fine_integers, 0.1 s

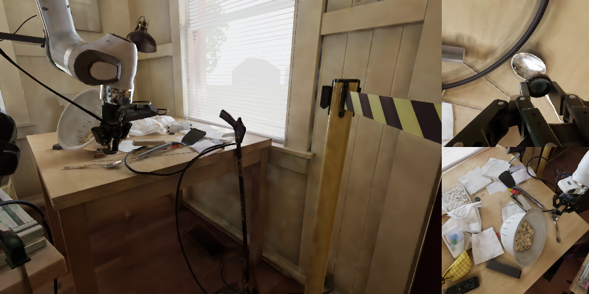R 361 13 63, -4 32 -95, -98 -18 -2, 31. Camera -25 -707 283, 78 56 -28, 58 -81 0
36089,1281,6295,-22262,18543,3472,3065

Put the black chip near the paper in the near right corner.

29040,1143,3632,-23143,18502,3050,1533
